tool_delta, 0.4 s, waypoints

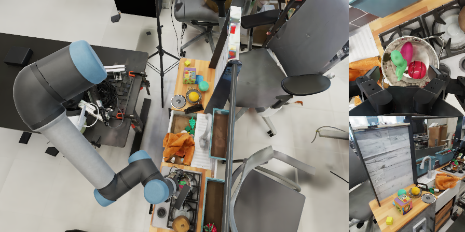R 13 939 24, 26 96 11, -47 23 -86, 84. Camera 1190, 0 93 36, 100 0 0

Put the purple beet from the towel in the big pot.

R475495451500500500499
